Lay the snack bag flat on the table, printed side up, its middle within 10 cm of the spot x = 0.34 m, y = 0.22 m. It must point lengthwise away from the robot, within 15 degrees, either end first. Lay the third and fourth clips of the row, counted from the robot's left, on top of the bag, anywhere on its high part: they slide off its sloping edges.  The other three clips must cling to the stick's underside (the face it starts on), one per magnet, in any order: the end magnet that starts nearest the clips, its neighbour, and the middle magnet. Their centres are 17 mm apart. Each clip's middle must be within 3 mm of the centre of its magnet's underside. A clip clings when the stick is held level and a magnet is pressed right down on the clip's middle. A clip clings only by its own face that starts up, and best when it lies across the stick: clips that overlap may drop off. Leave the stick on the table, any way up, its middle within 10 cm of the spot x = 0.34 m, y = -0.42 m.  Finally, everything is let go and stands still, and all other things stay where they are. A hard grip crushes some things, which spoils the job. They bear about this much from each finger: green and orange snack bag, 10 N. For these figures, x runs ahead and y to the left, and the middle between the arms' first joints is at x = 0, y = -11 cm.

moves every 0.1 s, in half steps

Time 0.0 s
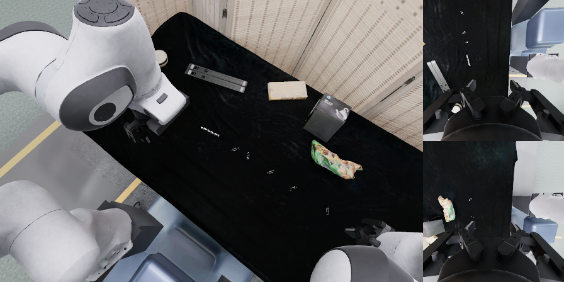C569 R566633240499600501438500422085e495549145 L466635311499600498439498421085e394550218

R515514523 L470498504
R530526546 L442496508500502500500
R542540565 L412496513
R535538556 L421496508
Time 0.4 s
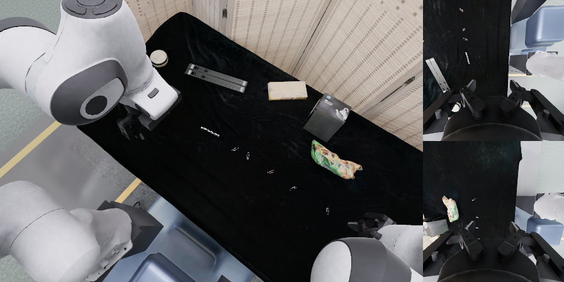C569 R570635244501600503438503422085e498548148 L461635313500600497439498421085e393550217

R537544564495498504500 L413496502502504499500
R541546571495498504500 L408498498502506501500
R544548581 L395500497502508501500
R546550587 L389502499502508501500
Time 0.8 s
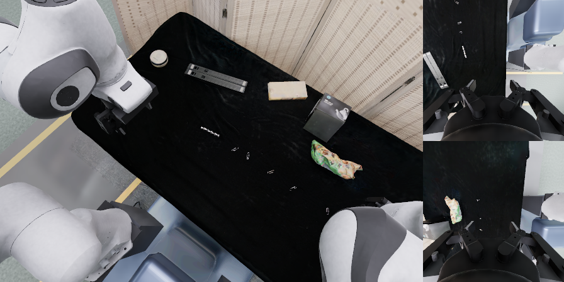C569 R575640251500600503438502422085e505543158 L451634315500600497438498421085e391552214

R546552589 L387502499502506501500
R547554591 L389502499502506501500
R533540570497496503500 L421504494502506501500
R533540570 L423504493502506499500
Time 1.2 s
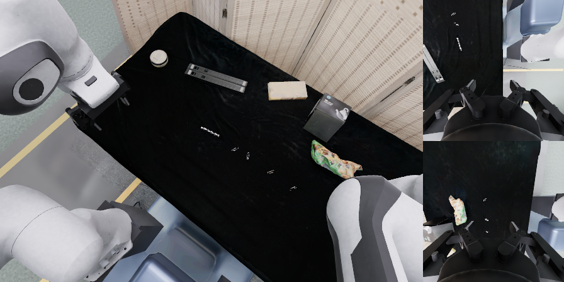C569 R583647262500600501438501421085e516541172 L435633317500600498437499422085e390556208

R534540574 L417504495502506501500
R540544582 L403504497502508501500
R544550587 L396502499502506501500
R547556591 L395502497502506499500
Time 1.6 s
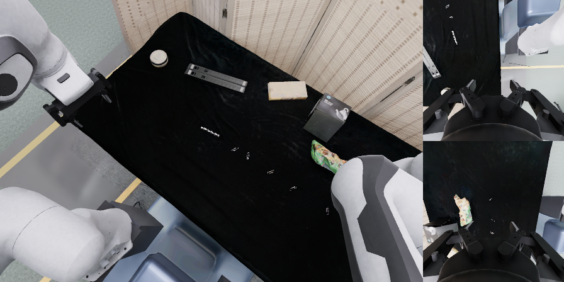C569 R589652272500600501439501421085e523542183 L422633319500600499436499424085e389558205

R548558592 L397500496500506500500
R533546572 L427500494501506502500
R533544572499498502500 L426496496501506502500
R534544574 L421494500501508502500
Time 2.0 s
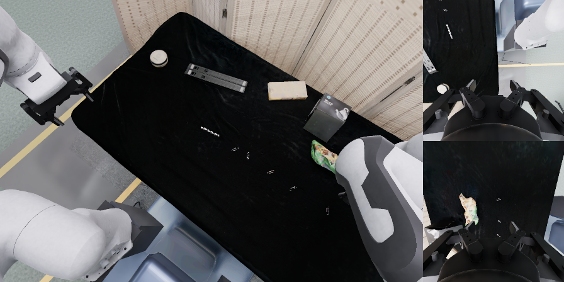C569 R595659281500600501439500421085e531545194 L410633320501600500434500424085e390560202

R540546582 L405492502501508502500
R544552587498498501500 L397492505501506502500
R547558591 L395492503499506502500
R549562592 L395494505499506502500
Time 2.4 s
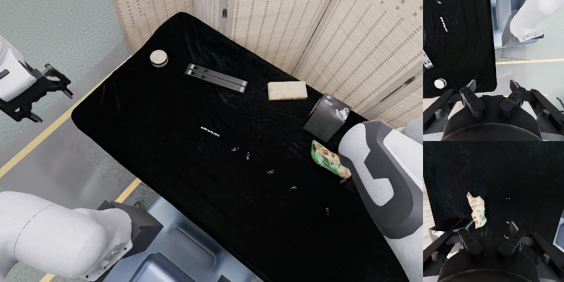C569 R601664291500600501440500420085e538549204 L397632322501600501433502426085e390560201

R536550569 L426496503497506503500
R533556563498498501500 L424498505497506503500
R532562560 L419498507495506504500
R530564562 L409500510493506504500
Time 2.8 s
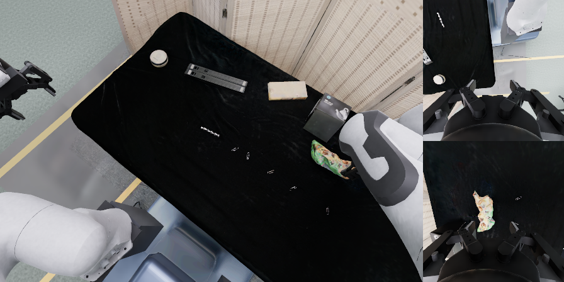C569 R606671299499600500440500420085e544556212 L386630323502600503432504427085e389561201

R526556553 L421502506493504504500
R518558541 L445504503491504505500
R510556528 L467506501492504507500
R506552521 L481506499492504507500
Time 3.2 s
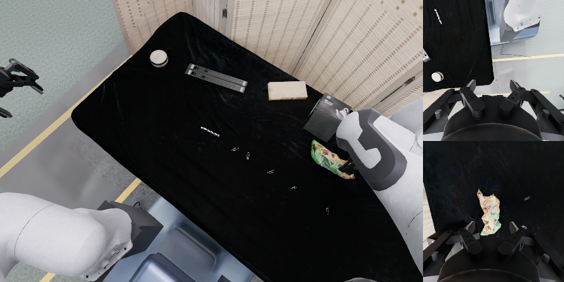C569 R609678304499600500440499420085e548561218 L380630324503600503431505427085e389560202

R503546516 L483506499492502507500
R503540516 L485506498493502506500
R502534514 L485504498493502506500
R502530514 L487504499495502506500
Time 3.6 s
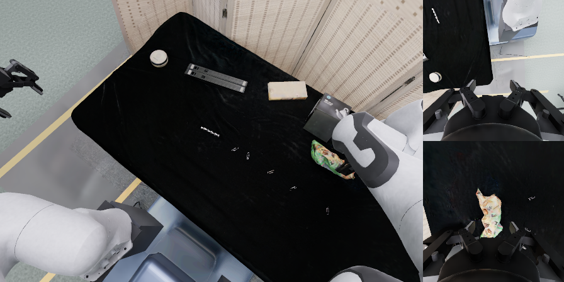C569 R609683304499600500440499420085e549563220 L379630324502600502431503428085e389559203

R502528514 L489502499495502504500
R502528514 L494502500
R502528514
R499524513
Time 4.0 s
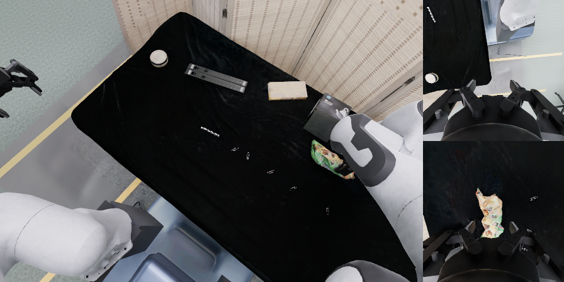C569 R610686305499600500440499420085e550564221 L378631324500600499430500428085e390558205

R499520513
R499514511
R499512511
R499510511
R499510511
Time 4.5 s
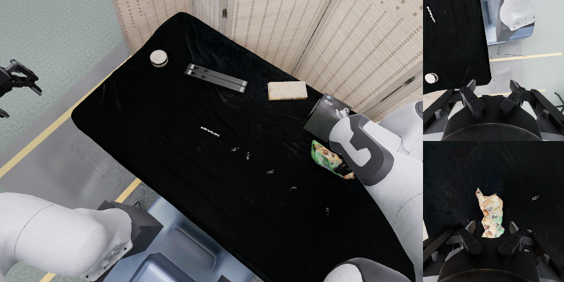C569 R610687305499600500440499420085e551565222 L378631324500600499430499428085e390558205

R501510510
R500508506
R501506504
hold
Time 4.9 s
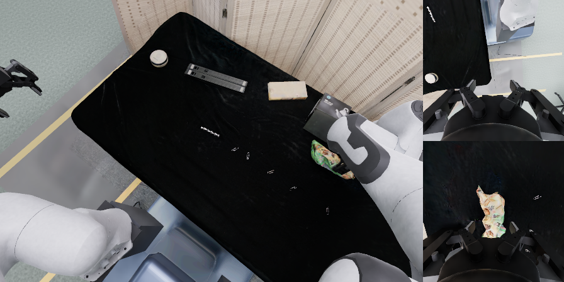C569 R609689306499600500441499419085e551566223 L378631324500600499430499428085e390558205

hold
R501496498
R501496498
R501498498
R501498496
R501498496
R501498496
R501498496
R501498496
R499506496499498498500
R499516496499496498500
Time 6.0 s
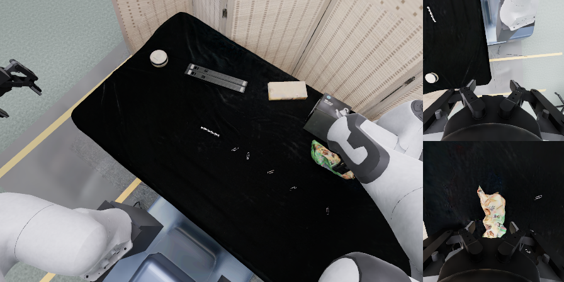C569 R610689307500600500441500419085e551566223 L378631324500600499430500428085e390558205

R497530497
R497542497
R497542497
R498542499
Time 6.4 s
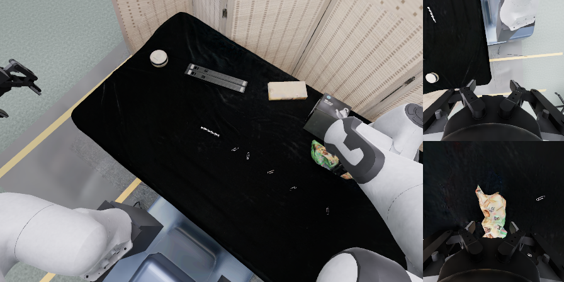C569 R610692306500600499441500419085e552567224 L378631324500600500430500428085e390558205

R498536499
R498530501
R498524501
R498524501
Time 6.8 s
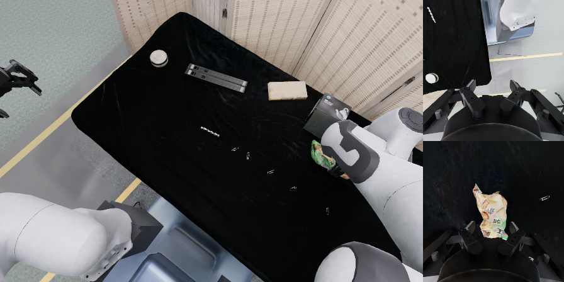C569 R610697306500600499441499419085e553569225 L378631324500600499430500428085e390558205

R498524499
R498522499
R498518499
R498516499
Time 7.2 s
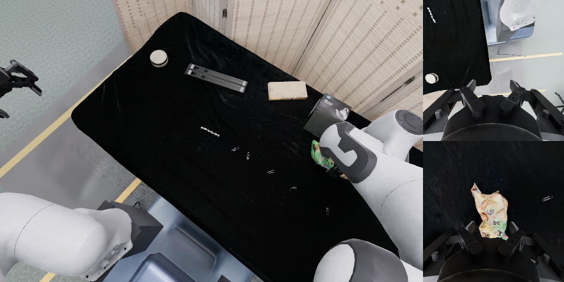C569 R609699306500600499441499419085e553570226 L378631324500600499430500428085e390558205

R498512499
R498510499
R498508499
R498508499
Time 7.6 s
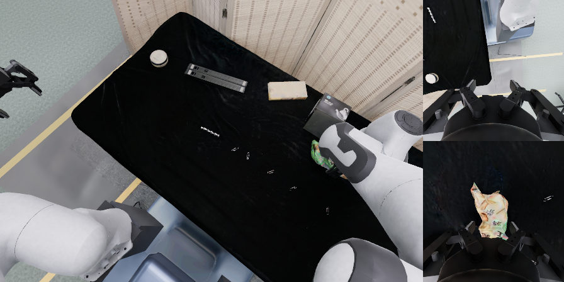C569 R609699306500600499441500419085e553571226 L378631324500600499430500428085e390558205

R498506499
R498504499
hold
hold
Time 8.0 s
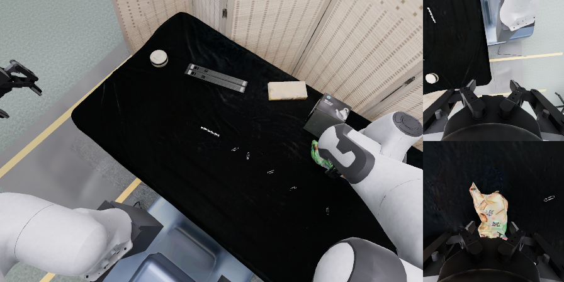C569 R609700306500600500441500419085e553571226 L378631324500600499430500428085e390558205

hold
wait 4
R500498500501498502481
R500498500501498502481
R500498500501500502483
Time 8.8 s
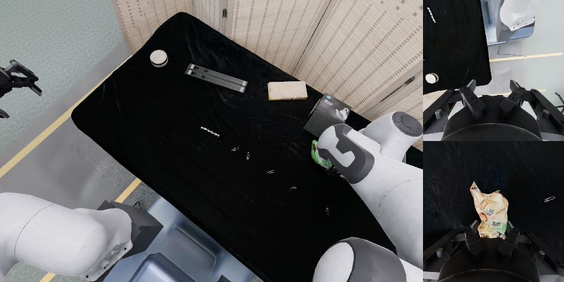C569 R609700306500600500443500418067e553571226 L378631324500600499430500428085e390558205

hold
hold
hold
hold
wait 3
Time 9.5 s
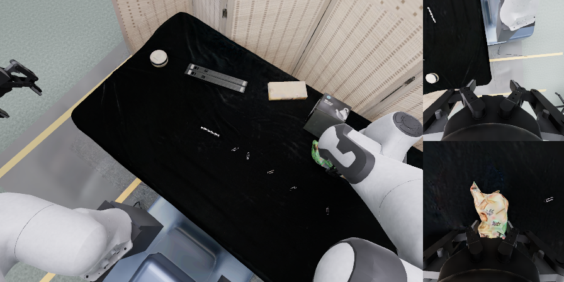C569 R610700306500600500442500418066e553571226 L378631324500600500430500428085e390558205

hold
R487494499
R479486498
R463472494
R449460490
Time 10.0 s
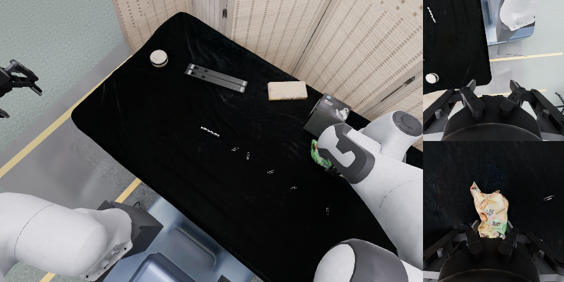C569 R609700306500600500443500418066e553570226 L378631324500600500430500428085e390558205

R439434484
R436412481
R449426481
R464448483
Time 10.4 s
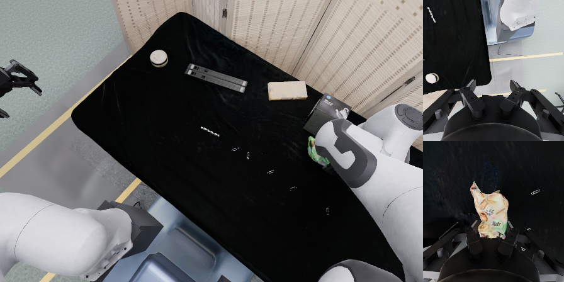C569 R602690306499600500444500417066e549564222 L378631324500600500430500428085e390558205

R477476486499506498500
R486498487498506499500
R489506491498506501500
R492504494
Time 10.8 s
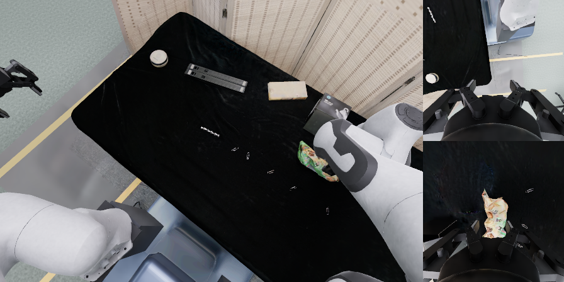C569 R600688304499600500443499418066e547561220 L378631324500600500430500428085e390558205

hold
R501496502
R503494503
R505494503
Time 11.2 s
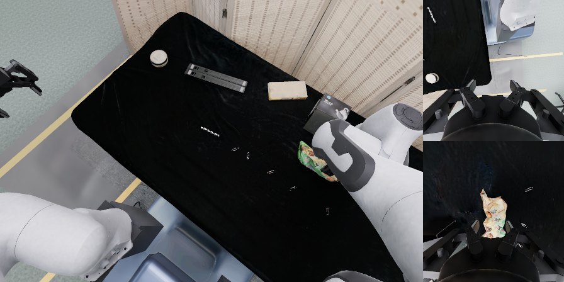C569 R599688304499600499442499418066e546561220 L378631324500600500430500428085e390558205

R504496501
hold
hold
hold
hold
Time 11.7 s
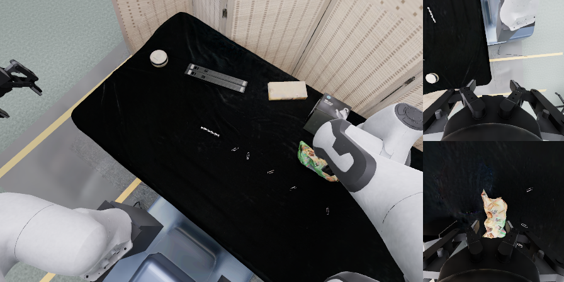C569 R599687304499600500442500419066e546561220 L378631324500600500430500428085e390558205

R486506502500508500519
R472508504500518500519
R476518505500516500517
R485522504499510498500
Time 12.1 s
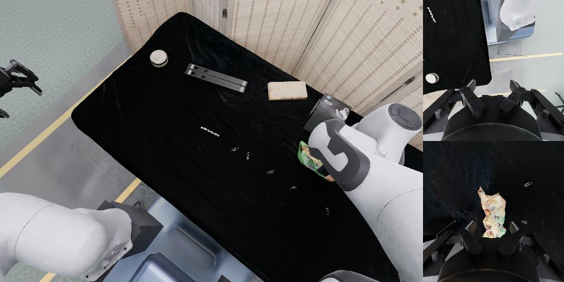C569 R596689305499600500437500422085e545561220 L378631324500600500430500428085e390558205

R495534504
R502542501
R507542502
R507544504
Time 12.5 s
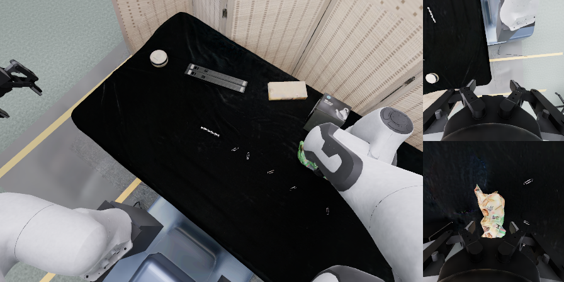C569 R596692304500600500436500423085e545562221 L378631324500600500430500428085e390558205

R506540505
R504536507
R504530507
R504528507
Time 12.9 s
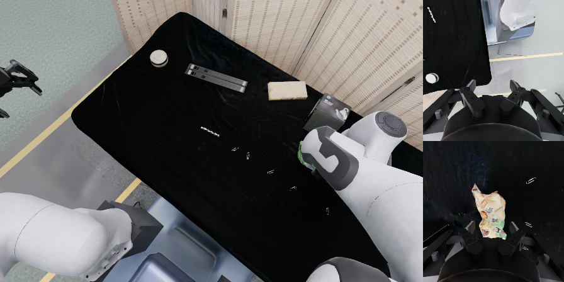C569 R596696304500600500436500423085e546564223 L378631324500600500430500428085e390558205

R504528507
R504526505
R504524505
R504522505
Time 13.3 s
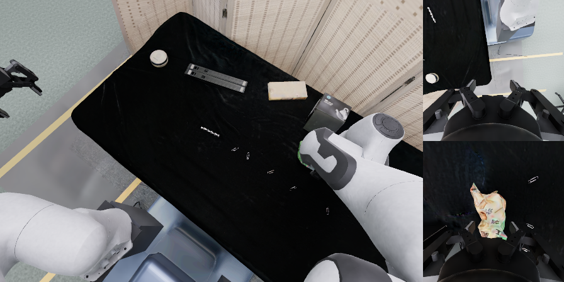C569 R596698304500600500436500423085e547564223 L378631324500600500430500428085e390558205

R504518505
R504516505
R504514505
R504514505
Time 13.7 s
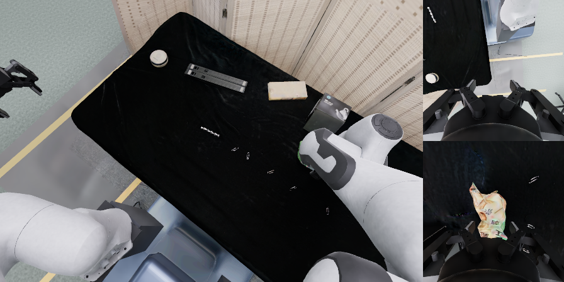C569 R596699304500600500436500423085e547565224 L378631324500600500430500428085e390558205

R504512505
R504510505
R504504507
R504500507
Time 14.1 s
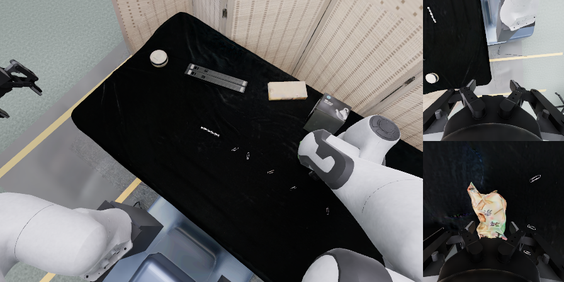C569 R596700304500600500436500423085e547566225 L378631324500600500430500428085e390558205

R504498507
R503498503
hold
hold
